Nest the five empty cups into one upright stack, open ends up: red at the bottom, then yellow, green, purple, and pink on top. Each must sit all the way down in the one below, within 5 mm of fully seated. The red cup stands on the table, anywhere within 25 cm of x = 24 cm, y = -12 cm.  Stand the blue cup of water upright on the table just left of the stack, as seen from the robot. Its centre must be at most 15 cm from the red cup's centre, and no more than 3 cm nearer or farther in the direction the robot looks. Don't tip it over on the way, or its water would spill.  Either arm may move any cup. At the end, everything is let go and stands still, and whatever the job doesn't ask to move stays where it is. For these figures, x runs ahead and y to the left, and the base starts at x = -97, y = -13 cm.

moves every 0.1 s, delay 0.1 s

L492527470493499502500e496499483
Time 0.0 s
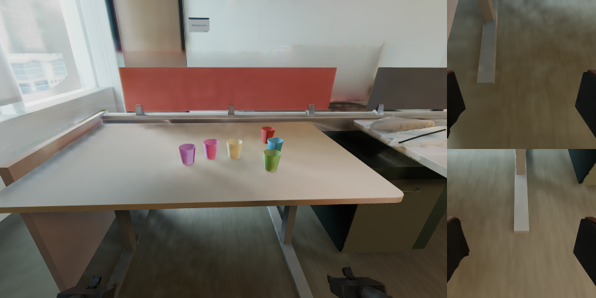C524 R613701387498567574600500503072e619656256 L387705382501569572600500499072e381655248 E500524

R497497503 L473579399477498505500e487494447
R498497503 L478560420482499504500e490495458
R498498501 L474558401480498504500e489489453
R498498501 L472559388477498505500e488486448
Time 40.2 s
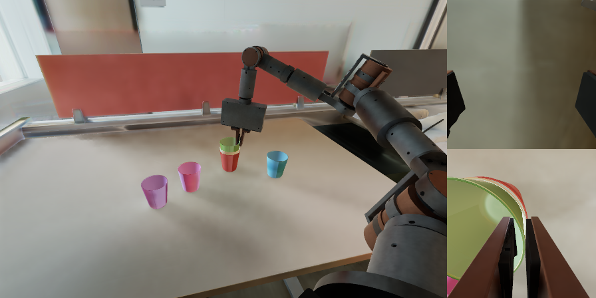C529 R514589423492600499595508471006e587542397 L345739231469591527579509560072e409649150 E464529

R500502500
R500503500
R500503500
R500502500
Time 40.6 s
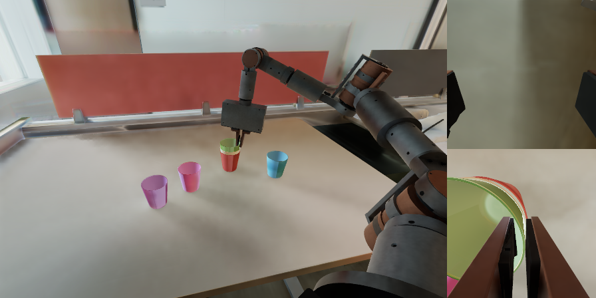C529 R514590423492600499595508471006e588543397 L345739231469591527579509560072e409649150 E464529

R500502500
hold
hold
hold
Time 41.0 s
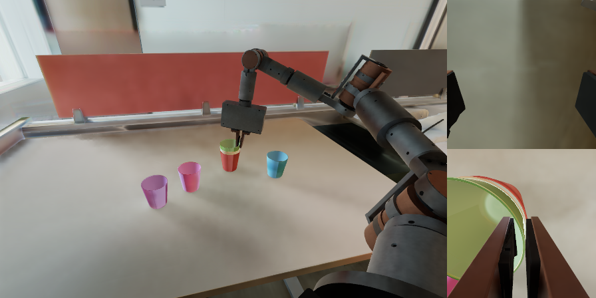C529 R514591423492600499595508471006e588543397 L345739231469591527579509560072e409649150 E464529

hold
R500500500500500500522
R500500500500500500522
R500494500500500500505
R500489500
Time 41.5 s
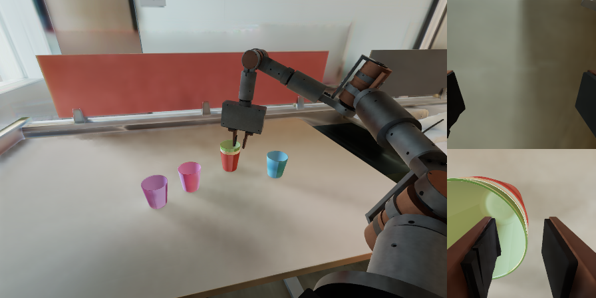C529 R514591423492600499595507471028e588542397 L345739231469591527579509560072e409649150 E464529

R500488500
R500487500
R499487500
R499487500
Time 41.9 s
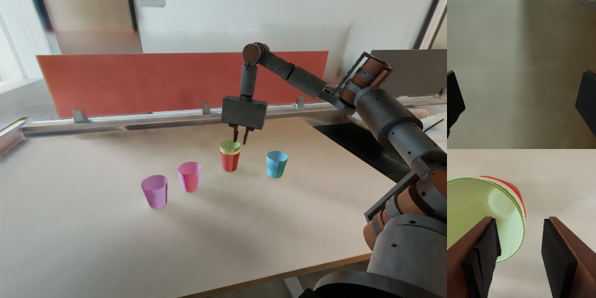C529 R514585422492600499595507470028e587541397 L345739231469591527579509560072e409649150 E464529

R499493500
hold
hold
hold
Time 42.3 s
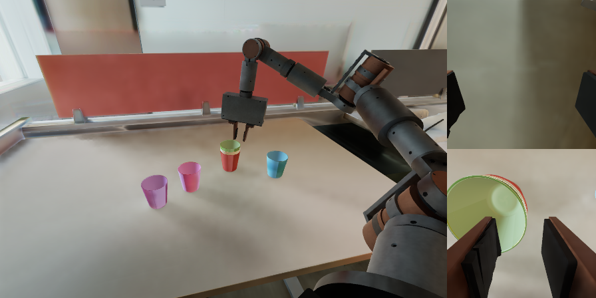C529 R514584422492600499595508470028e584539397 L345739231469591527579509560072e409649150 E464529

R491500496500498500500e494499500
R468500485501493500500e476496501
R441500470502486500500e454494500
R421502453502481500500e437494497
R414505439502479500500e429494491
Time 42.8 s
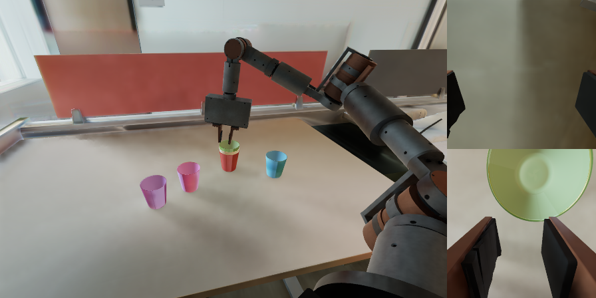C529 R491584410492600500599508488028e568538395 L345739231469591527579509560072e409649150 E464529

R418508429501479500500e429496485
R430510428500480500500e436499481
R448509438500484500500e450500482
R470506460500491500500e470501487
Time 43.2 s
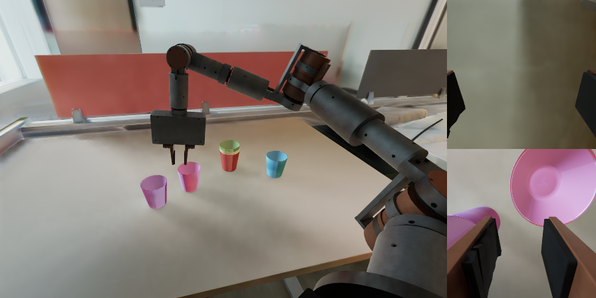C529 R464587383491600499599509515028e545537390 L345739231469591527579509560072e409649150 E464529

R490503485500497500500e489501495
R499501498
hold
hold
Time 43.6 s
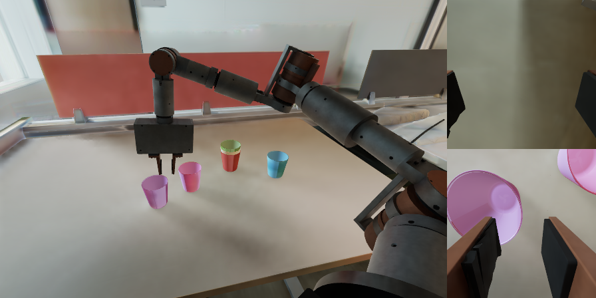C529 R459588376491600498597509520028e538538388 L345739231469591527579509560072e409649150 E464529

hold
R498510501e499506501
R496529502e499517504
R497533502e499520505
R500517501e500510502
R501504500
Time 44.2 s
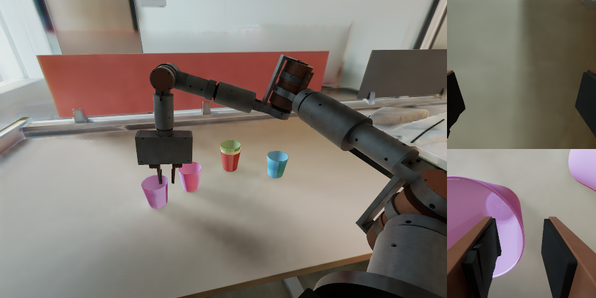C529 R458598377491600498598509520028e538542389 L345739231469591527579509560072e409649150 E464529

hold
hold
hold
R500500500500500500472
R500500500500500500472
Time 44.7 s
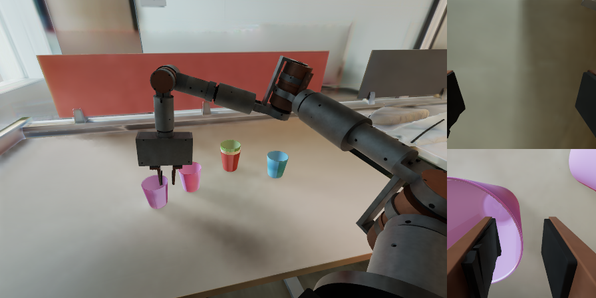C529 R458598377492600498598509520017e538543389 L345739231469591527579509560072e409649150 E464529

R500500500500500500494
R500500500500500500495
R500500500500500500495
R500495500
R500490500
R499493500
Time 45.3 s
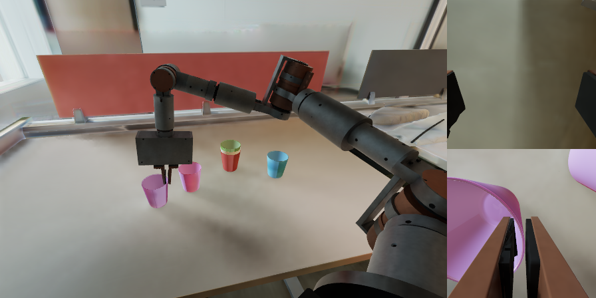C529 R458596377491600498598509520006e538542389 L345739231469591527579509560072e409649150 E464529

R499498500
hold
hold
R506481508e504489499
R521440523501503499495e512466495
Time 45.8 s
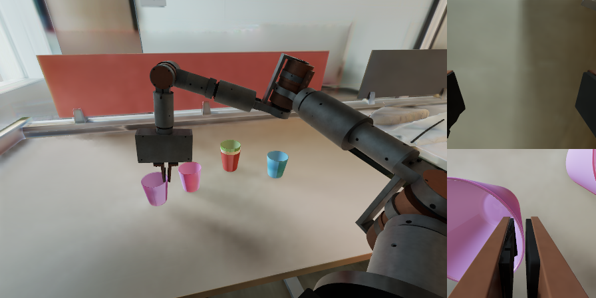C529 R458593378492600498598508520006e540538388 L345739231469591527579509560072e409649150 E464529

R532411528501505500495e520452491
R527426518500504502495e518461492
R511468506e509483496
R501494501
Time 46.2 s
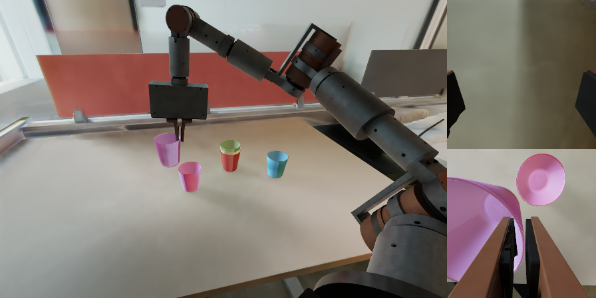C529 R469565387491600499599509514006e545526386 L345739232469591527579509560072e409649150 E464529

hold
hold
hold
R509499510e508501503
R531498536500504500495e527503511
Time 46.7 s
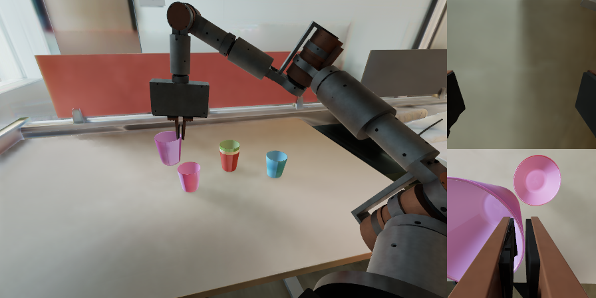C529 R470565388491600498598509516006e549526387 L345739231469591527579509560072e409649150 E464529

R559498562500509500495e550506518
R580500572500511500495e564510519
R588503567500512500495e567513514
R579505551499510500495e559512508
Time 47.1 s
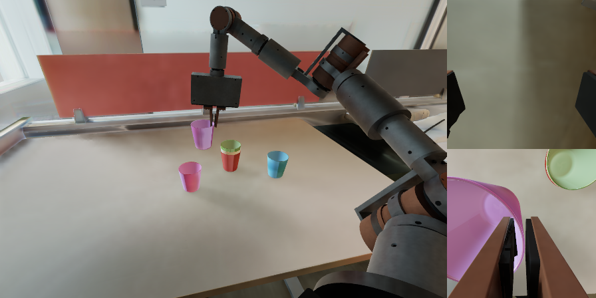C529 R496566413492600500600508503006e565528392 L345739231469591527579509560072e409649150 E464529

R552505530499506500495e537508503
R520502511e514504501
R503500501
hold
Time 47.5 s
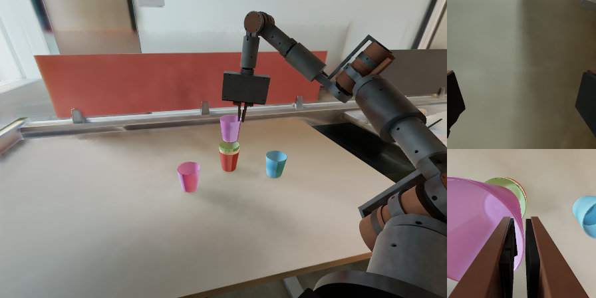C529 R514567425492600500600508495006e580531395 L345739231469591527579509560072e409649150 E464529

hold
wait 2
R500505501499500500506
R499511501
R499514500
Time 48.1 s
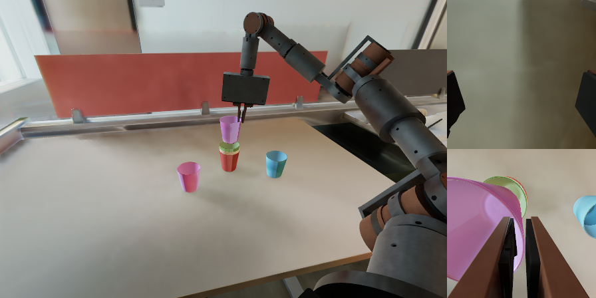C529 R514569425492600499600508495007e580532395 L345739231469591527579509560072e409649150 E464529

R500514500
R501514500
R501514500
R501513500
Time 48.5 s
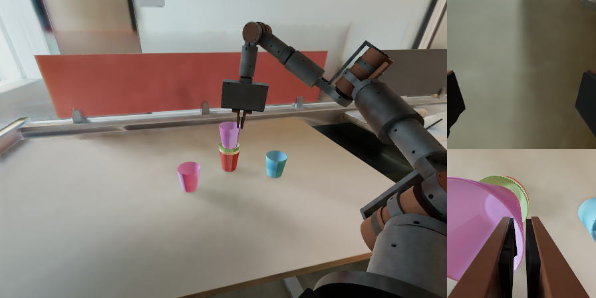C529 R514575425492600499600508496007e582535396 L345739231469591527579509560072e409649150 E464529

R500511500
R500510500
R501510499
R501509500
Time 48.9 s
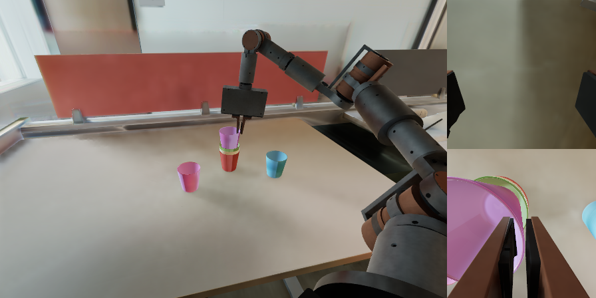C529 R514579424492600499600508496007e584537396 L345739231469591527579509560072e409649150 E464529

R500508500
R500507500
R501506500
R501505500
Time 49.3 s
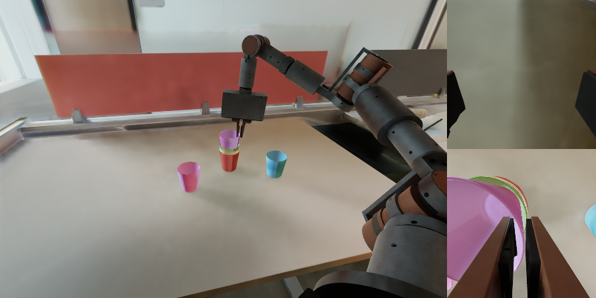C529 R514582425492600499600508496007e585539397 L345739231469591527579509560072e409649150 E464529

R500505500
R500505500
R500504500
R500504500
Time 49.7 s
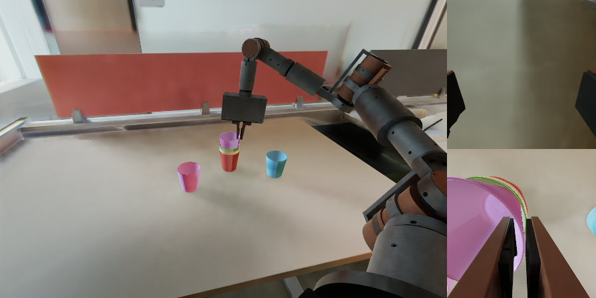C529 R514584425492600499600508496007e585540397 L345739231469591527579509560072e409649150 E464529

R500504499
R500503500
R500502500
R500502500
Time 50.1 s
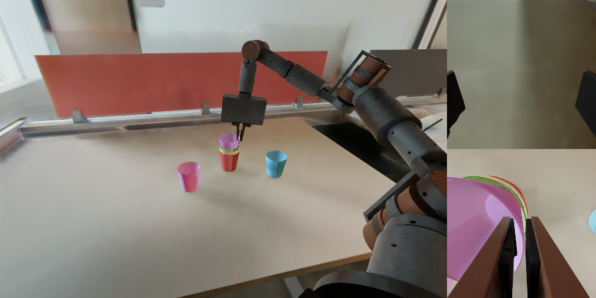C529 R514585424492600499600508496007e585540397 L345739231469591527579509560072e409649150 E464529

R501503500
R501503500
R500503500
R500503500
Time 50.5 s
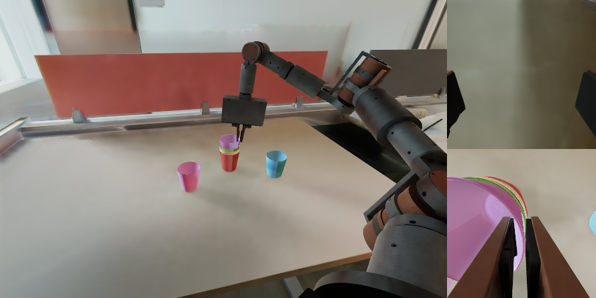C529 R514586425492600499600508496007e586541397 L345739231469591527579509560072e409649150 E464529

R500503500
R500502500
R500503500
R500502500
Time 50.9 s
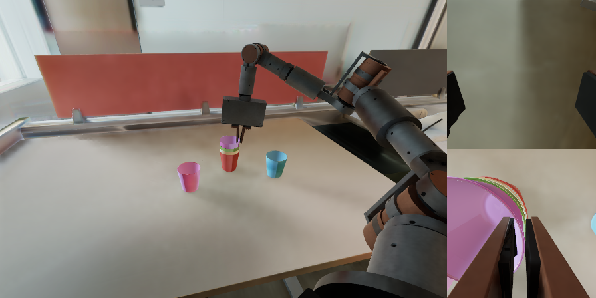C529 R514588425492600499600508496007e586541397 L345739231469591527579509560072e409649150 E464529

hold
hold
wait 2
R500500500500500500522
R500500500500500500522
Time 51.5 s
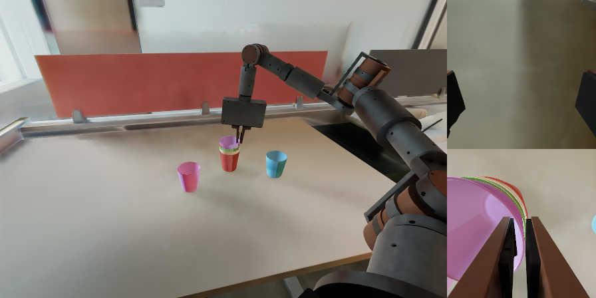C529 R514588425492600499600508496022e586541397 L345739231469591527579509560072e409649150 E464529

R500495500500500500505
R500489500
R500487500
R499487500
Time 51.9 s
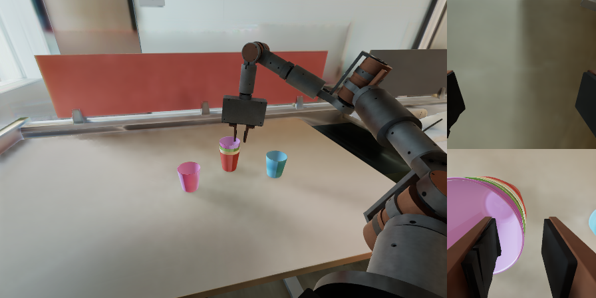C529 R514586424492600499600508495028e586540397 L345739231469591527579509560072e409649150 E464529

R499488500
R500488500
R500493500
R499498500
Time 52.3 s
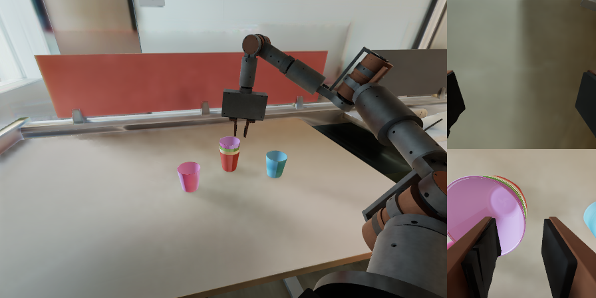C529 R514581424492600499600508495028e584538397 L345739231469591527579509560072e409649150 E464529

hold
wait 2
R477499487501491500500e484497500
R428498454501472501500e447493499
R399500423500458501500e421491493
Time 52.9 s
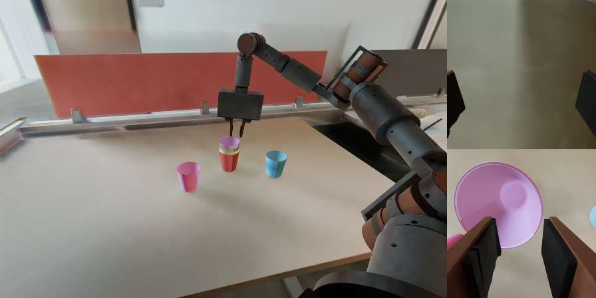C529 R505580419492600499599508507028e578537396 L345739231469591527579509560072e409649150 E464529

R422503431500466500500e434494490
R469502469500487499500e471498495
R495501494
hold
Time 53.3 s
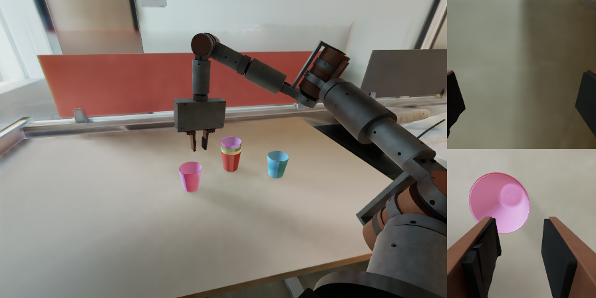C529 R480580397492600495589509544028e557535394 L345738231469591527579509560072e409649150 E464529

hold
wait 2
R499518502e503510504
R499552503e509528509
R501558501e510531510
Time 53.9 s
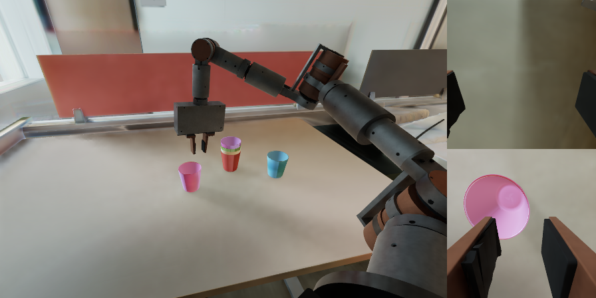C529 R479587398492600496589510544028e558538394 L345738231469591527579509560072e409649150 E464529

R503529500e506516505
R502506500
hold
hold
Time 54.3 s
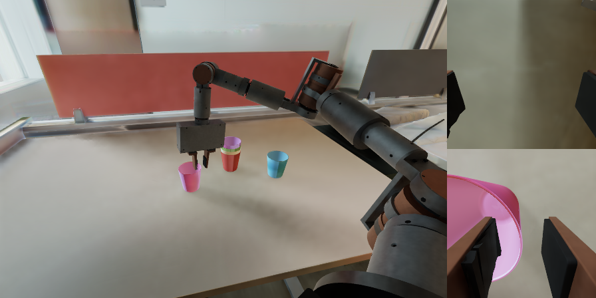C529 R480598398493600495590509544028e560545397 L345738231469591527579509560072e409649150 E464529

hold
R500500500500500500472
R500500500500500500472
R500500500500499500494
R500500500500500500495
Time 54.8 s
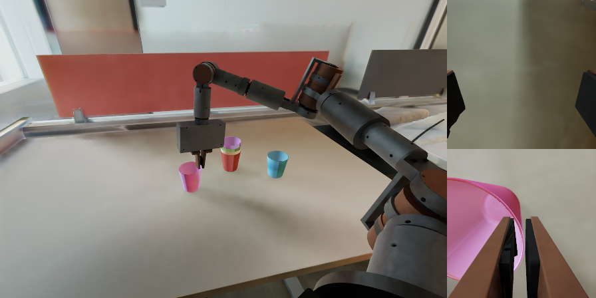C529 R480598398493600495590509544006e560544397 L345738231469591527579509560072e409649150 E464529

R500500500500500500495
hold
R500495500
R500489500
R499493500
R499498500
hold
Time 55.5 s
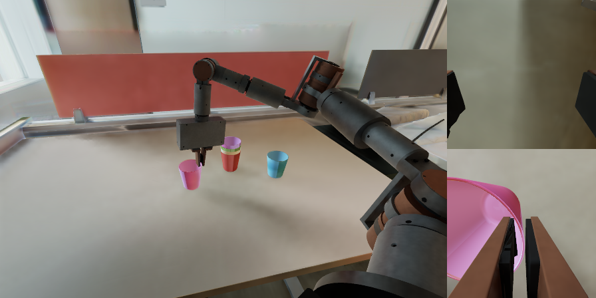C529 R480596398493600495590509543006e559542396 L345738231469591527579509560072e409649150 E464529

hold
R503482506501501500495e500490498
R511440516501503500495e498469491
R519411516500504500495e498453485
R516426508499504501495e500461486
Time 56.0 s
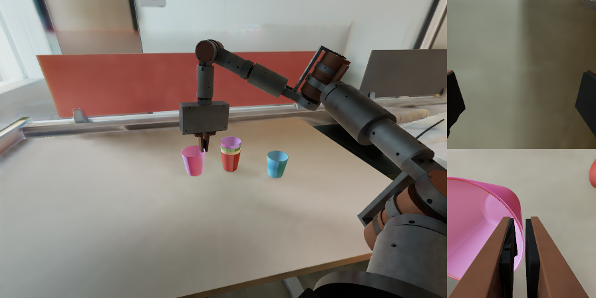C529 R485574403494600496591508540006e559535394 L345738231469591527579509560072e409649150 E464529

R506467502e500483494
R500494500
hold
hold
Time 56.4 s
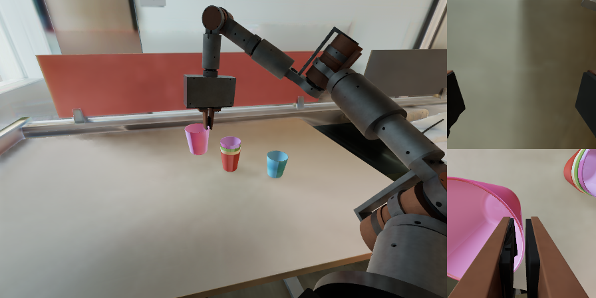C529 R487565404492600495592509538006e563528392 L345738231469591527579509560072e409649150 E464529

hold
R526496526501505500495e519501504
R578491569500517500495e552503508
R590493570498520501495e557505507
R546498531499510501495e529504503
R508500505
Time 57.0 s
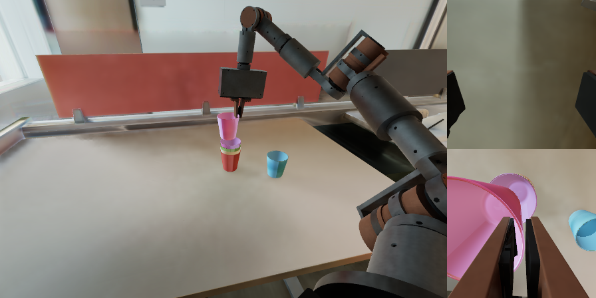C529 R515564427492600496598509518006e575529394 L345738232469591527580509560072e409649150 E464529

hold
hold
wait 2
R500505500500499500506
R499510500
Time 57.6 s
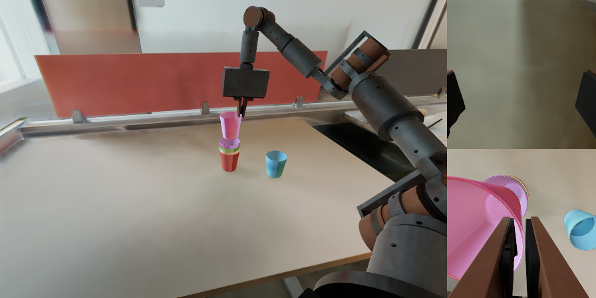C529 R514564426492600496598509520006e576530394 L345738231469591527579509560072e409649150 E464529

R499513500
R501514500
R501514500
R500514500
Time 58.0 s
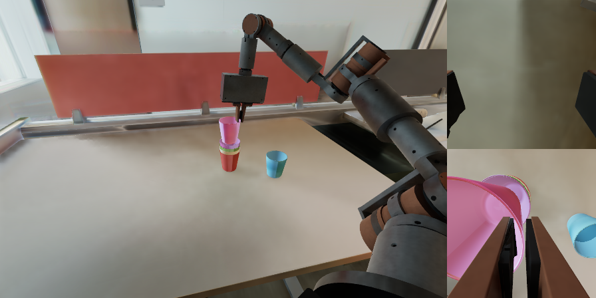C529 R513569426491600496597509521007e578532395 L345738231469591527579509560072e409649150 E464529

R501513500
R501512500
R500510500
R501509500
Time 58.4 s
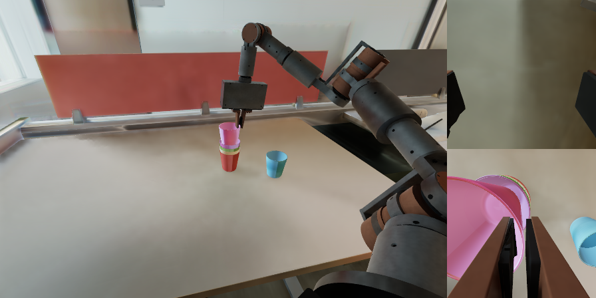C529 R513575426491600496597509521007e580535396 L345738231469591527579509560072e409649150 E464529

R501509500
R500508500
R500507500
R500506500
